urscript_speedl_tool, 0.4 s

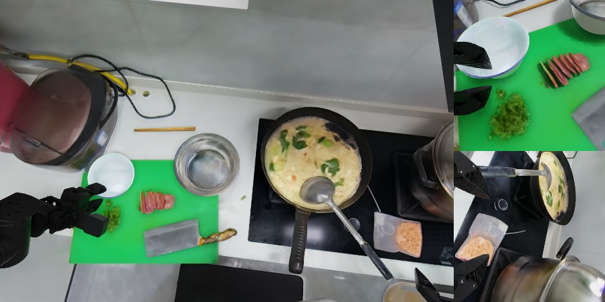R 527 832 -4, -22 59 78, 97 2 26, 92. L -398 948 192, 15 91 38, -35 40 -85, 29. Camera 1021, 0 94 34, 100 0 0

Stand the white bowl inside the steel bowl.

speedl(in_tool([0.000, 0.000, 0.000, 0.00, 0.00, 0.00]), a=5) # right
rq_move(0) # right
speedl(in_tool([0.000, 0.001, 0.002, 0.00, 0.01, 0.01]), a=5) # left
rq_move(255) # left
